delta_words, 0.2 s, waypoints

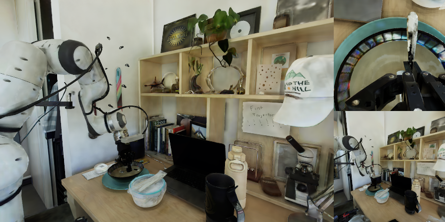R -208 431 847, 28 94 -21, -56 -2 -83, 8. Camera 504, 0 12 99, 100 0 0

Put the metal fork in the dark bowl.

R right 8 down 13 away 5 tipnear 1 tipright 3 close 7
